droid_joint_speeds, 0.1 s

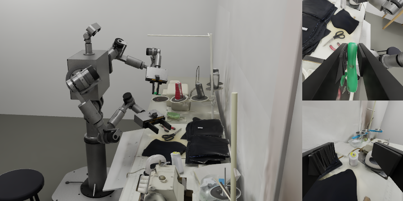R joints 125 -98 -118 -99 -68 111 61, 416 -353 186, 67 -73 -14, -73 -68 3, 72. L joints 28 67 -54 -110 -76 78 -13, 338 78 242, -1 -67 -74, -97 -18 18, 18. Camera 512 -1836 884, -10 93 -34, 99 10 0

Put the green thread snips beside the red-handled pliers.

[0.00, 0.00, 0.00, 0.00, 0.00, 0.00, 0.00, 0.00, 0.00, 0.00, 0.03, -0.04, 0.06, -0.04, -0.07, 1.00]
